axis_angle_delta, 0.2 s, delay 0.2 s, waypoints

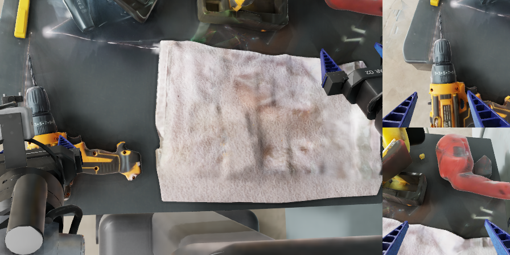R 334 -222 128, 79 12 -61, 14 -99 -1, 103. L 180 305 93, 52 6 -85, 13 -99 1, 69. Camera 149 202 846, 7 -19 -98, -2 -98 19

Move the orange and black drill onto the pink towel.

left position: -0.4 -0.2 -0.3; rotation: 0.20 0.64 0.74 2.8; gripper: 6.8
